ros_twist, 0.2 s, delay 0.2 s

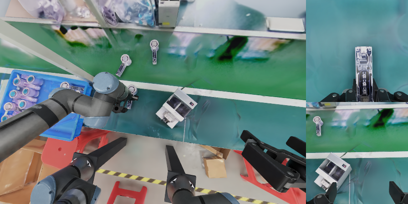R 379 -352 418, 47 1 -88, 1 -100 0, 88. L 470 71 27, 0 0 -100, 7 100 0, 26. Camera 387 -126 654, 13 8 -99, 15 -99 -7

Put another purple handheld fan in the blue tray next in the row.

right_twist: {linear: {x: 0.000, y: 0.000, z: 0.000}, angular: {x: 0.00, y: 0.00, z: 0.00}}
right_gripper: {position: 0.088}
left_twist: {linear: {x: -0.020, y: 0.049, z: 0.149}, angular: {x: 0.00, y: 0.00, z: 0.00}}
left_gripper: {position: 0.000}
